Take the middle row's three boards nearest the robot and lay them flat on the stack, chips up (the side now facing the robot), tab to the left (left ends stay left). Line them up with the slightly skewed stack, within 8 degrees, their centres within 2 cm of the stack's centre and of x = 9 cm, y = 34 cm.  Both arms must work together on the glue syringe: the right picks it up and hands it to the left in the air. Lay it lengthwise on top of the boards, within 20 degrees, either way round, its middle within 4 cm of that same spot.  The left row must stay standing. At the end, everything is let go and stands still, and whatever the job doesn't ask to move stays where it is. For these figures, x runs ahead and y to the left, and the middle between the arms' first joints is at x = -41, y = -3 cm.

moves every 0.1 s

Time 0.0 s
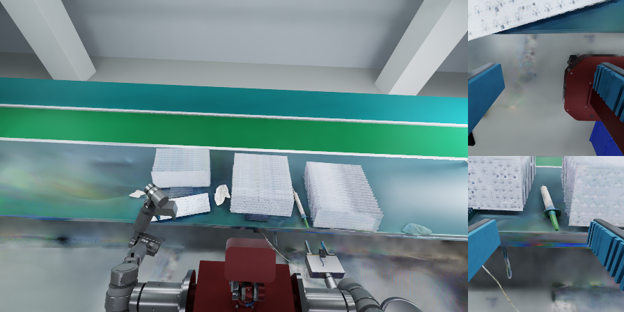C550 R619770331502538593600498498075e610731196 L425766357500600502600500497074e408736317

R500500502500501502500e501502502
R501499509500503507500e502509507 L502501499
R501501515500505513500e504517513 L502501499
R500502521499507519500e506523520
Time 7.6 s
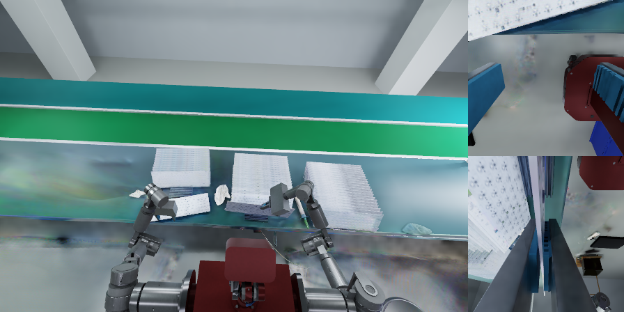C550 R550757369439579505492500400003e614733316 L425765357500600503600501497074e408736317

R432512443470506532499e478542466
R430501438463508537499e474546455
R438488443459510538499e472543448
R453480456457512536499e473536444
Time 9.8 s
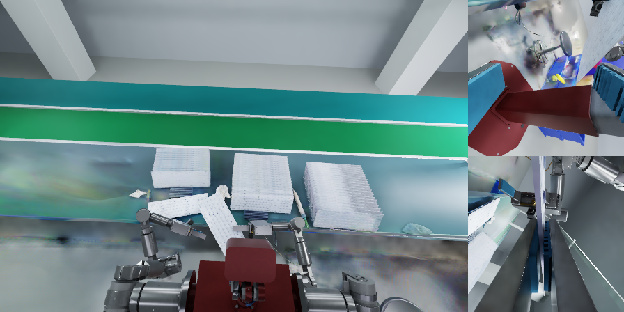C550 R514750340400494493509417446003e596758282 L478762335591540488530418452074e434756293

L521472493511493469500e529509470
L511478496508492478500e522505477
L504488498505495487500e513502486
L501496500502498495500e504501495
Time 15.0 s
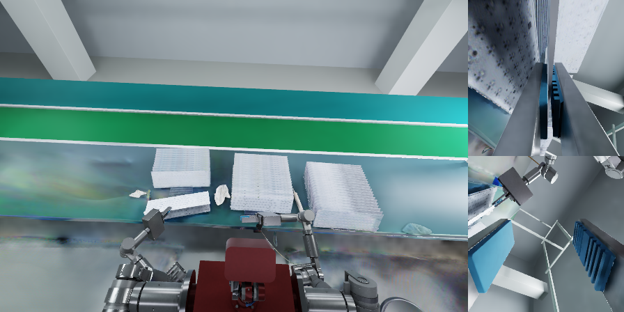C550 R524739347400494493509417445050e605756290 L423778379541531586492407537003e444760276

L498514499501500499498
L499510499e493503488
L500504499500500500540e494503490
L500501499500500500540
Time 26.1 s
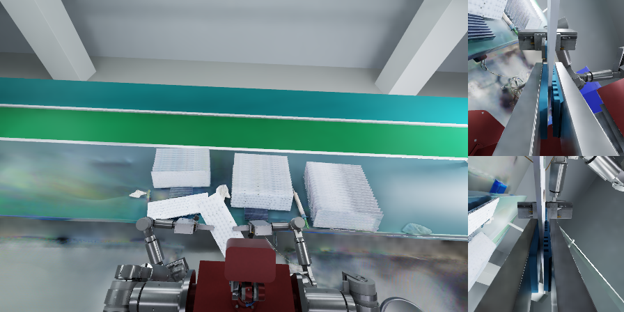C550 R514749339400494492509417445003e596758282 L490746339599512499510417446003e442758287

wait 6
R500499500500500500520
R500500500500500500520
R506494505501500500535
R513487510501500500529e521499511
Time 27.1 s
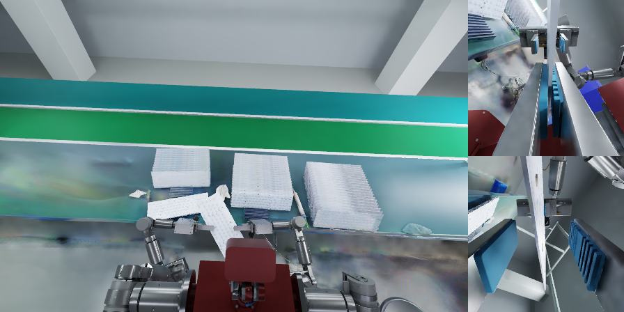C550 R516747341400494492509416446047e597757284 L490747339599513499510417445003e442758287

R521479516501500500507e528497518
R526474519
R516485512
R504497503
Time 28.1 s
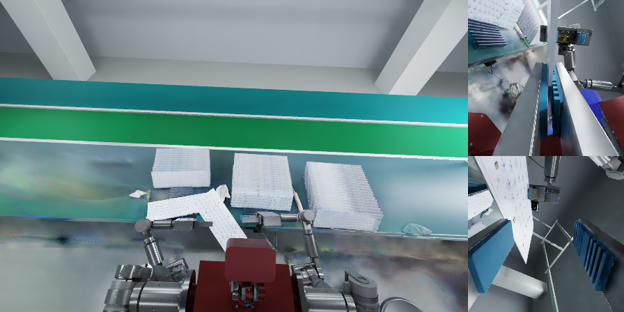C550 R524739347400494493509417445050e605756291 L486749348598511514516411458003e443758286

L448524564472462494498e501503488
L425535565469455491498e501503486
L405543556469452490498e501503485
L395546539473453489498e501502486
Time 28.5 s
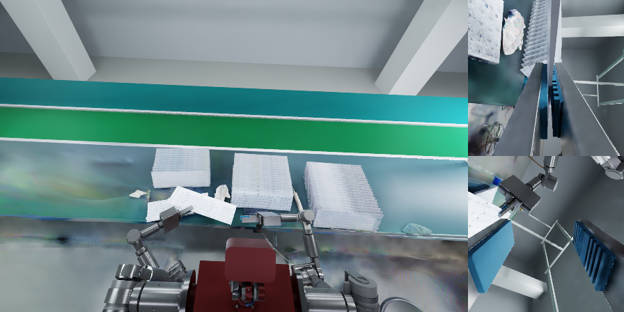C550 R524739347400494493509417445050e605756291 L458762373576518562515402510003e443759280

L399543520479458490498e501502488
L416535505485467492498e501501491
L449521499491481496498e500501495
L482507499497493499498e500500498
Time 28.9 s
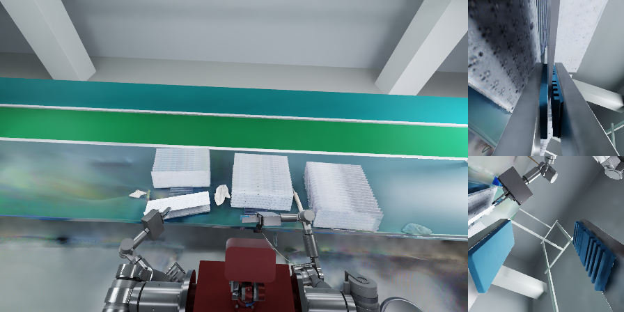C550 R524739347400494493509417445050e605756291 L422777378541530586492407536003e443760276

L497501500
hold
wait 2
L500506499
L499512499
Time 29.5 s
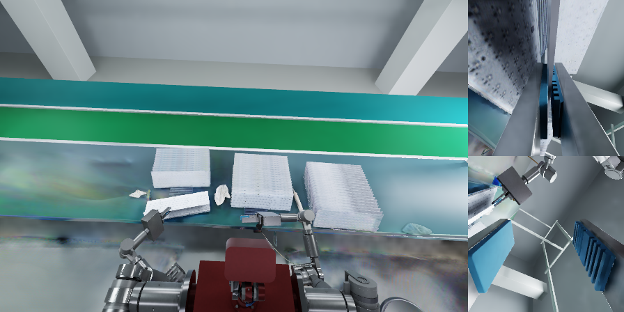C550 R524739347400494493509417445050e605756291 L422778379540529587492407535003e443760276

L499509500499501500498
L499503500499501500540e494502495
L499500500500500500540e496502495
L500501500500500500527
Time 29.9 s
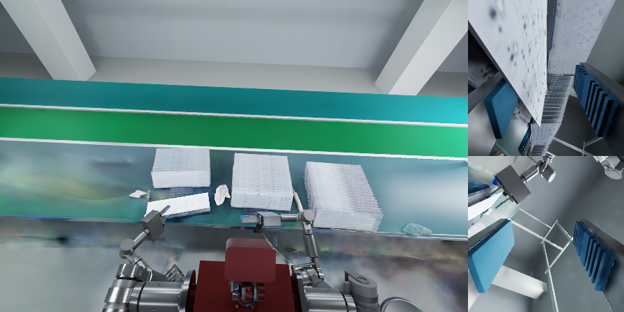C550 R524739347400494493509417445050e605756291 L422780378541530586492407536045e441761275

L500501500500500500508
hold
hold
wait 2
L502500494
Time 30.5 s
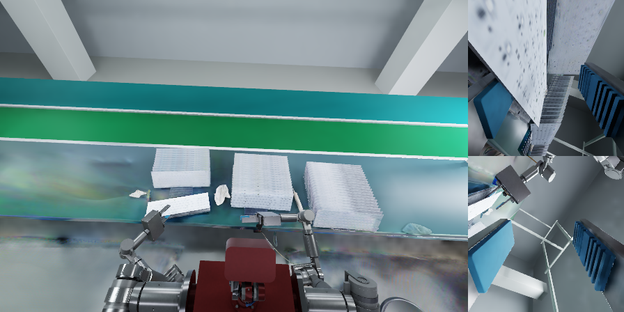C550 R524739347400494493509417445050e605756291 L422780378541530586492407536049e442761274

L503500489
L503500488
L503500489
L503501490e499502483
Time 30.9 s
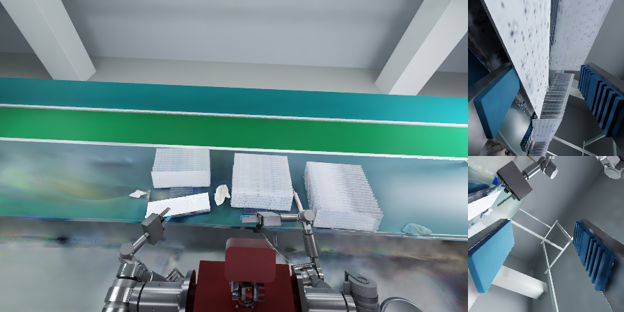C550 R524739347400494493509417445050e605756291 L423780374541530586492407536049e443761271

L502501491e497502482
L502501492
L503487488508500502500
L504473484515500504500
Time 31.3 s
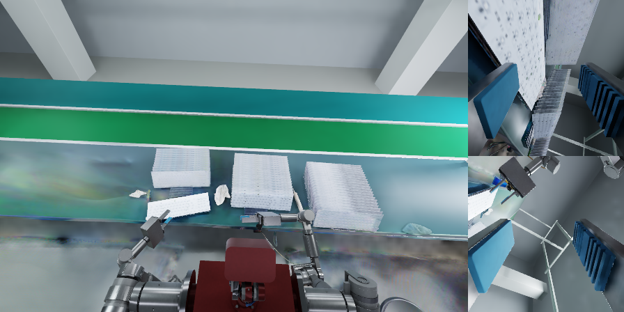C550 R524739347400494493509417445050e605756291 L424776369541523588494404528049e444761264

L502484489509499502500
L501497497e498500491
Le495501494
hold
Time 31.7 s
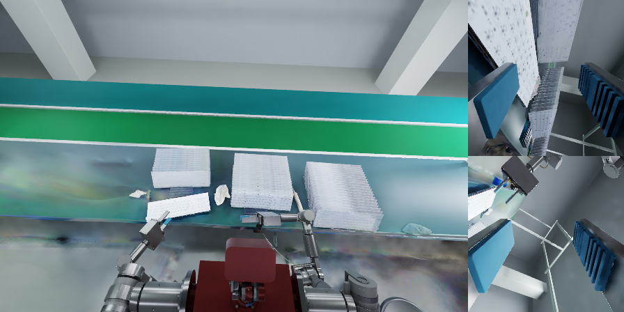C550 R524739347400494493509417445050e605755291 L424773367540519590495403523049e445761260

hold
hold
R499503502503500498500e501499502
R498514508511500491500e504495510
R499527517520500483500e507489519
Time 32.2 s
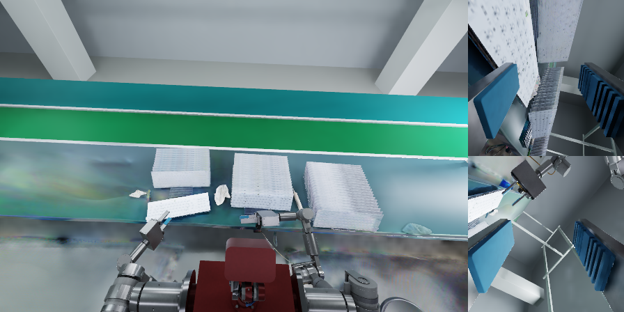C550 R523742348400500492505421439051e606755292 L424773367540519590495403523049e445761260

R504536528529499477500e510484527
R514540540536497471500e512478533
R527539552540496467500e514473535
R540532561541495466500e514470533
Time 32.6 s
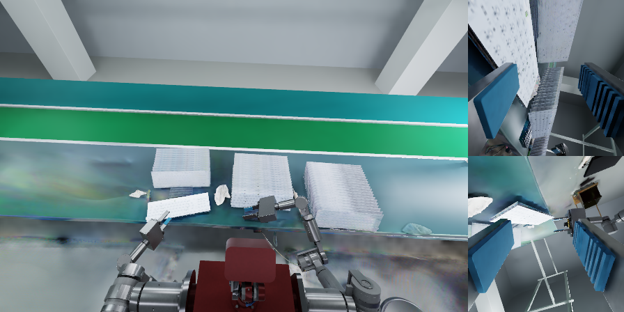C550 R532761367414551503482474405051e612744307 L424773367540519590495403523049e445761260

R551521566538494465500e514468531
R557508567535494466500e512468527
R555497560529495470500e510472521
R544492545521496477500e508478515
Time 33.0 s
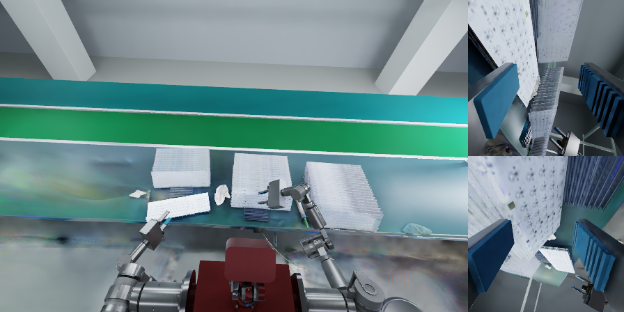C550 R553765391443578526490524403051e616732317 L424773367540519590495403523049e445761260

R527492526512498486500e505487508
R510496509504499495500e502496503
R502499502
hold
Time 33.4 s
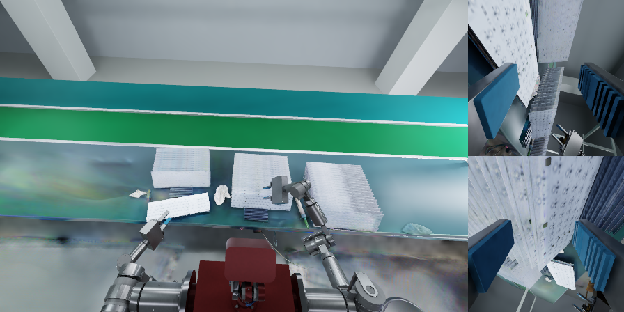C550 R561763398452581533496536407051e618729319 L424773367540519590495403523049e445761260

hold
hold
R500506500
R500512500500501501500
R500513500
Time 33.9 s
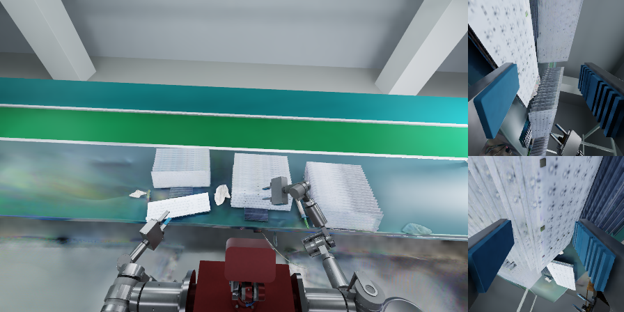C550 R560765398451581533495535407051e618730318 L424773367540519590495403523049e445761260

R500512500
R500511500
R500507496
R499502492
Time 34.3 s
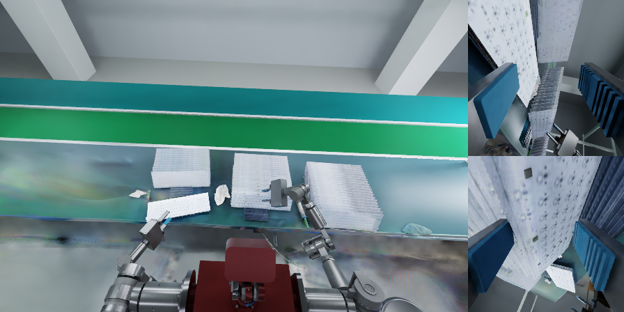C550 R560769397451581533495536407051e618732317 L424773367540519590495403523049e445761260

R500499489496500500485
R500496488492500500485e492494505
R500497488490500500477e490491507
R499499488489500500480
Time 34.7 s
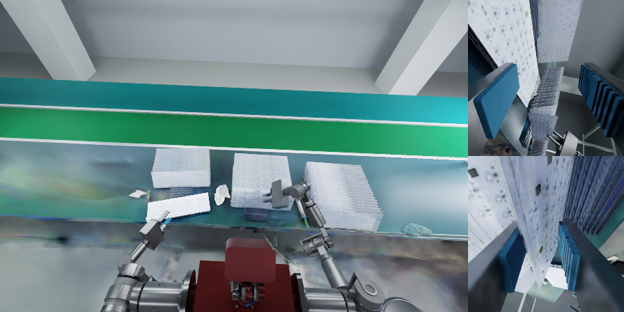C550 R561769392452585523494524403023e616731318 L424773367540519590495403523049e445761260

R499501488490500500484
R499503487492500501489
R499504489493500501500
R499502495497500500491
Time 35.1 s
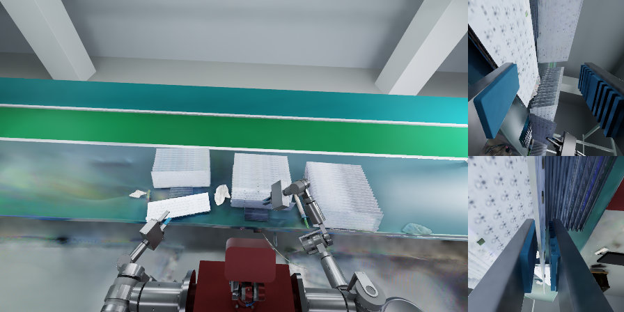C550 R561770387451586514494512401006e615728320 L424773367540519590495403523049e445761260

R499500499500500500491
hold
hold
hold
R500486499
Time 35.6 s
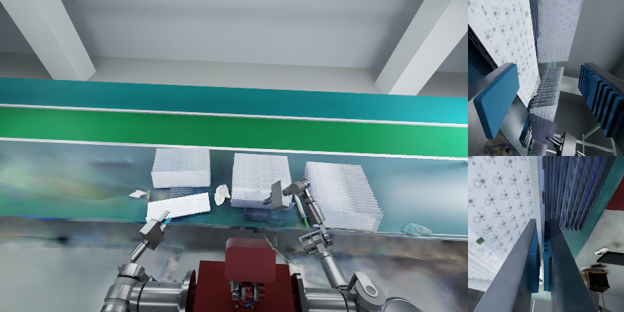C550 R561769387451586514494512401003e615728320 L424773367540519590495403523049e445761260

R500473497
R500464485
R500459475
R500476485
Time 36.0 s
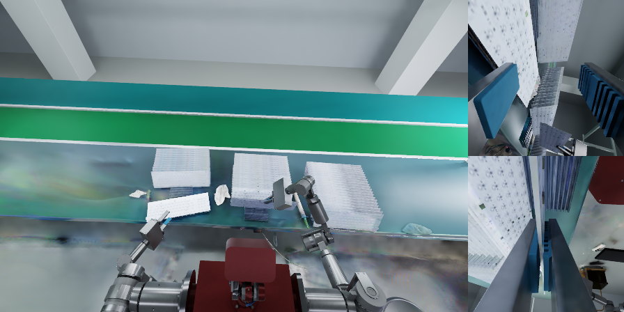C550 R560755380451586513494512401003e616726322 L424773367540519590495403523049e445761260

R500495497e495500501
Re495501500
hold
hold
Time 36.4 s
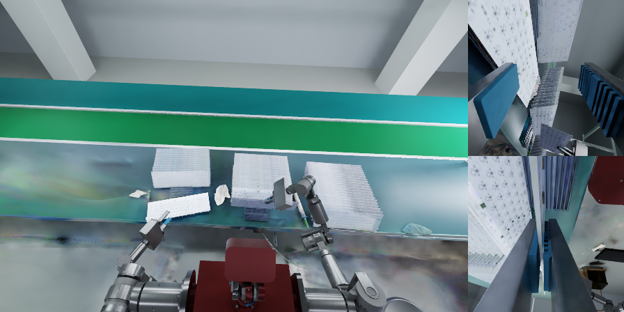C550 R560755380451586513494512401003e615726322 L424773367540519590495403523049e445761260

hold
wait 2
R492504494497500503499e498504498
R469513477489501513498e492518489
R444518455479503524498e486534477
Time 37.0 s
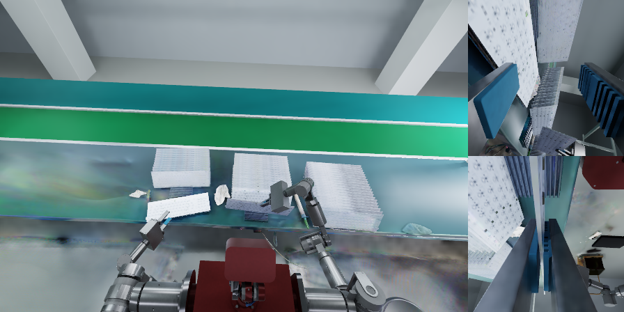C550 R550757373439579505491500400003e612732318 L424773367540519590495403523049e445761260

R430515439471505532498e481545465
R428503433464508537498e477549453
R437490437458510538498e476546445
R453480450457511537499e476538442
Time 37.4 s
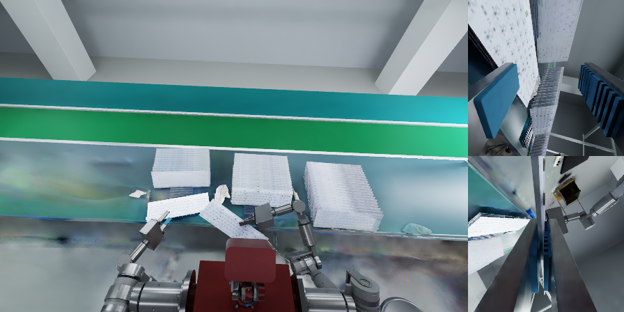C550 R521756347406530485495443418003e603750299 L424773367540519590495403523049e445761260

R471476466461512532499e479529444
R485480480469510524499e484519454
R494489491481506514499e490510473
R498496497493502505499e496503490
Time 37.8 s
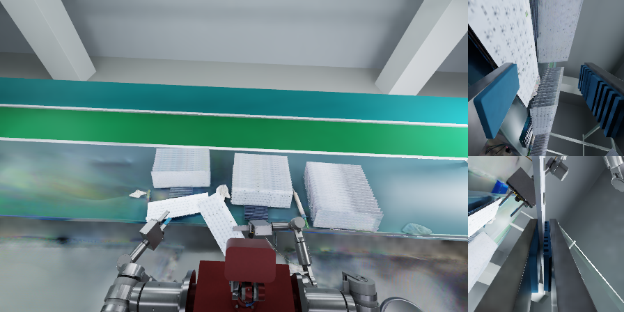C550 R514750340400495492508417445003e596758282 L424773367540519590495403523049e445761260

hold
hold
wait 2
L506498501501503500500e498500502
L523494502503510502500e497501506
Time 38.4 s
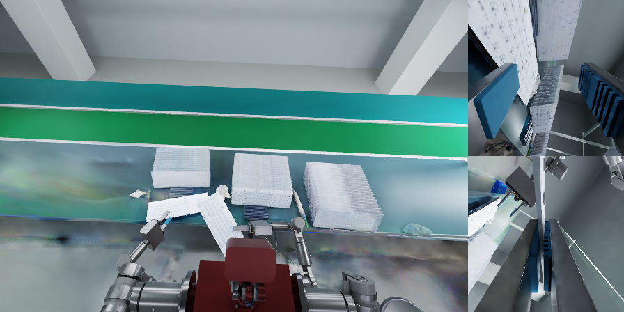C550 R514749340400494493509417446003e596758282 L425773367541519589495403523049e444761260

L544488501506518505500e498501512
L560482496509525507500e498500517
L569478489513530508500e498500520
L573475480517534509500e497499523
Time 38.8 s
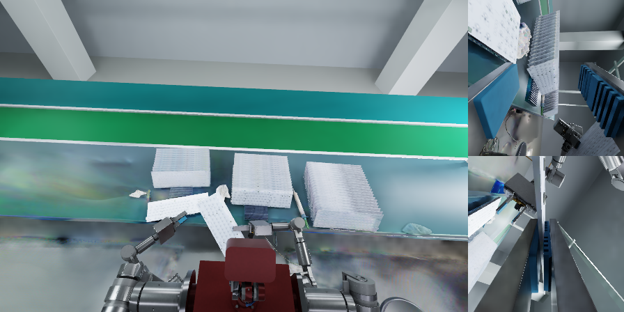C550 R514749340400494493509417446003e596758282 L454765362574512567513401503049e443761268

L569475469519536509500e497498525
L560478460521536509500e497498525
L548482456522535509500e497497524
L536486456520532508500e497496522
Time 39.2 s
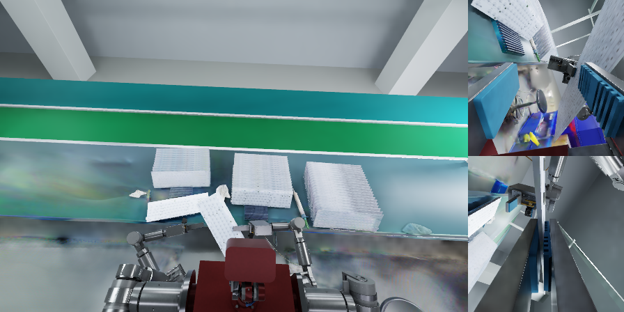C550 R514749340400494493509417446003e596758282 L477756344597509523517409463049e442760278

L523491461518526506500e498496518
L513495470514520504500e498497513
L506497483507512502500e499498508
L502499494502504501500e500499503
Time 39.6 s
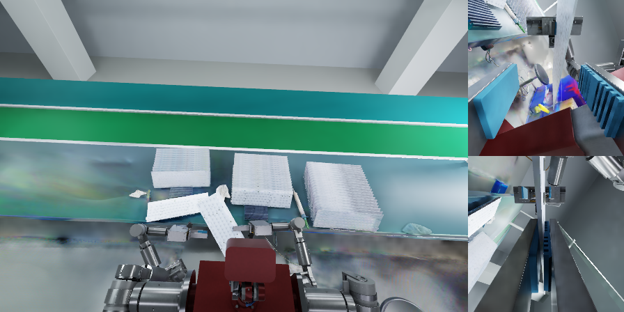C550 R514749340400494493509417446003e596758282 L482755333599512500510417446049e442759284

hold
hold
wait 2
L511489508
L521479516
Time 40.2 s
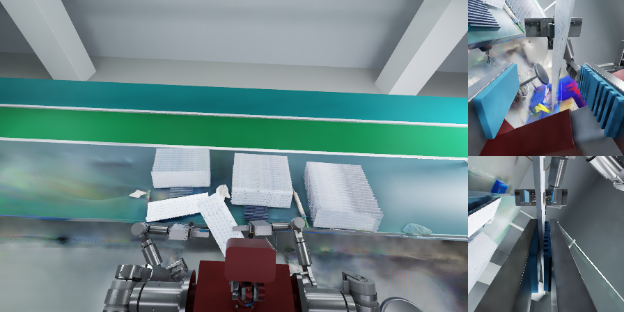C550 R514749340400494493509417446003e596758282 L484753334599512499510417446049e443758285

L519480514501500500486e500498507
L514486510501500500486e492502501
L507494504500500500460
L502498501500500500463
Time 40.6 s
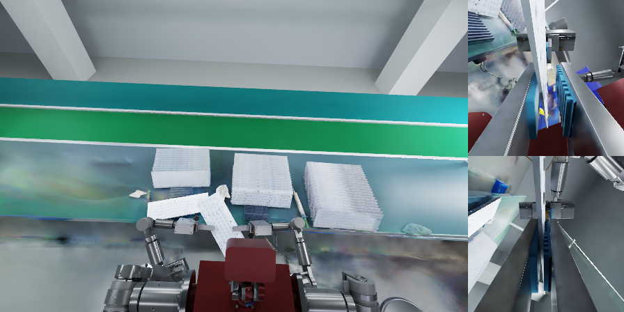C550 R514749339400494493509417445003e596758282 L491746339599512499509417445007e443758287

L500500500500500500488
hold
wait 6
R500500500500500500520
R500500500499500500520
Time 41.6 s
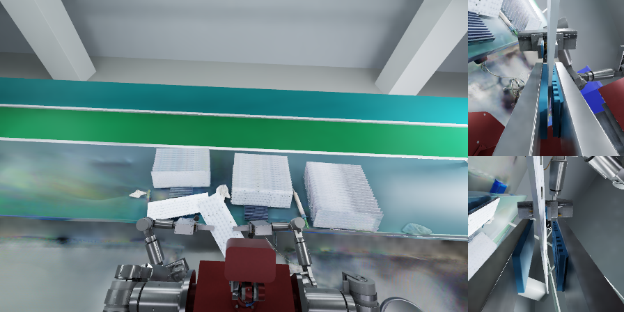C550 R514749339400494493509416446019e597758283 L491746339599512499510418444003e443758287

R506494505501500500525
R513487510501500500519e521498513
R521480515500500500505e528496519
R526475520
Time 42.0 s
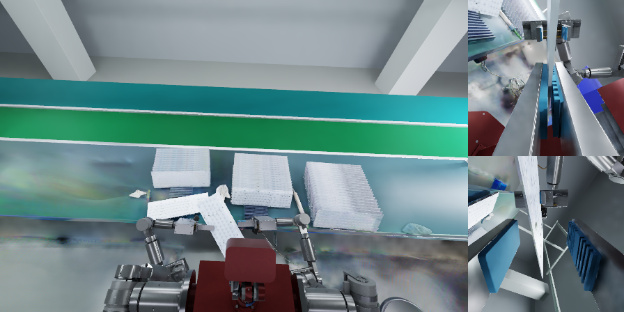C550 R521742345400494493509416446040e603757287 L491746339599512499510417444003e443758287

R516485512
R504497502
hold
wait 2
L497502508497496500498e500500499
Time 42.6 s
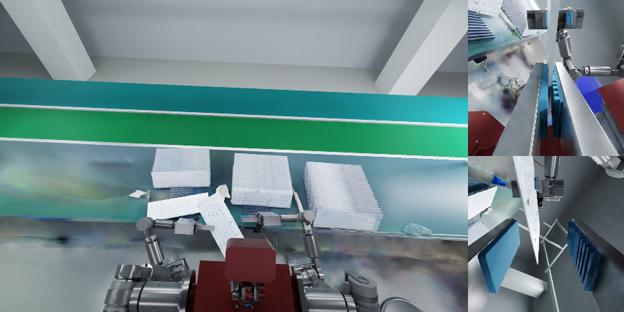C550 R524739347400493493509417446040e605756290 L490747339599512500510417445003e443758287

L486507527488485499498e500501496
L468515549479472496498e500502492
L447525564472462494498e499503489
L424535566468456492498e499503488
